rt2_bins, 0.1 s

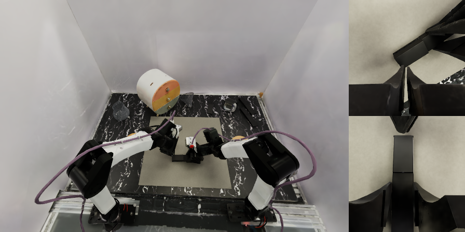R 259 -43 24, -1 88 -48, 100 1 0, 34. L 265 33 66, 24 -40 -88, -47 -85 26, 0. Camera -81 8 817, 62 2 -78, -1 -100 -3

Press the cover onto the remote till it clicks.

0 128 128 128 128 128 128 203 127 127 123 130 132 133 255
